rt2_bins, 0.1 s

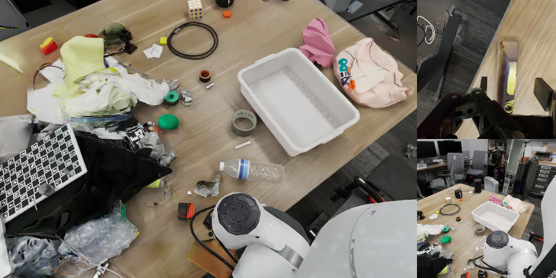R 344 313 42, 0 0 -100, 94 35 0, 55. Camera 310 406 826, 35 -28 -89, -62 -78 0

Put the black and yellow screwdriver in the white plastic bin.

0 128 126 125 128 128 128 88
